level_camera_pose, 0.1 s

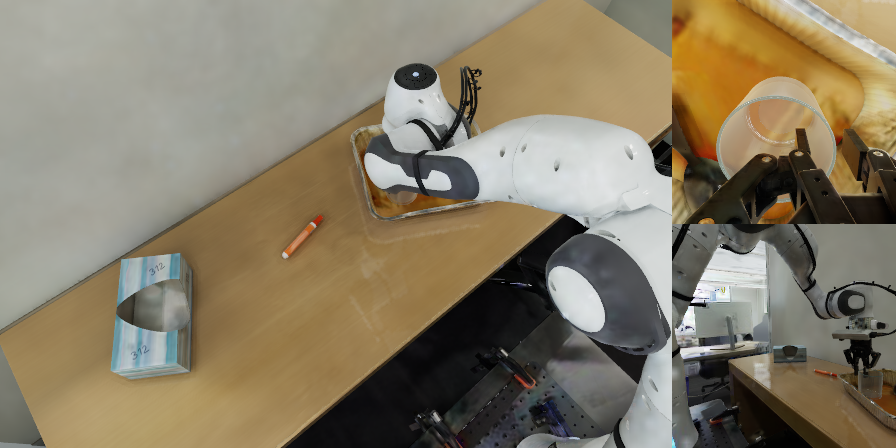R 141 894 571, 3 100 3, -76 4 -65, 34. Camera 974, 1 89 46, 100 -1 0
R535724393503600503424504435034

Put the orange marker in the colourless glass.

R535715393503600503424504435034
